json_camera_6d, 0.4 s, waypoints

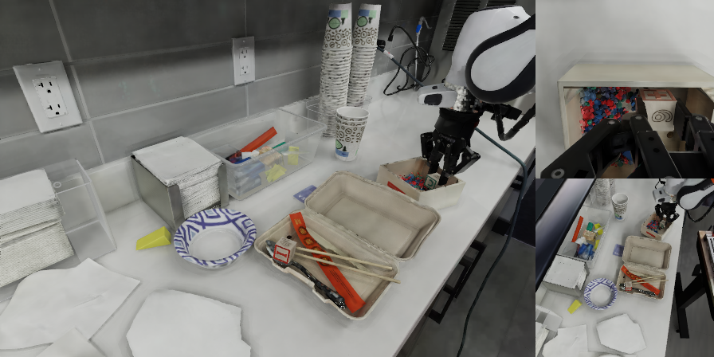R 399 -4 706, 1 85 53, 37 49 -79, 29. Camera 431, 1 -84 -54
{"arm": {"position": [0.399, -0.004, 0.706], "rotation": [0.930, -0.199, 0.307, 0.366, 0.493, -0.789], "gripper": 0.029}}

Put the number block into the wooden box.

{"arm": {"position": [0.397, 0.002, 0.721], "rotation": [0.926, -0.198, 0.322, 0.378, 0.500, -0.779], "gripper": 0.000}}
